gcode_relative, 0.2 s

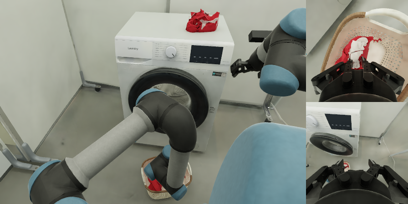R 525 -225 849, 57 4 -82, 8 -100 0, 85. L 526 34 133, 24 1 -97, -66 -73 -17, 25. Camera -126 26 1218, 76 12 -64, 15 -99 0

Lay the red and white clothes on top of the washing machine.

T1 G91 G1 X0.0 Y0.0 Z0.0 A0.0 B0.0 C0.0 S85.0
T2 G91 G1 X-1.4 Y0.1 Z7.5 A0.0 B0.0 C0.0 S0.0
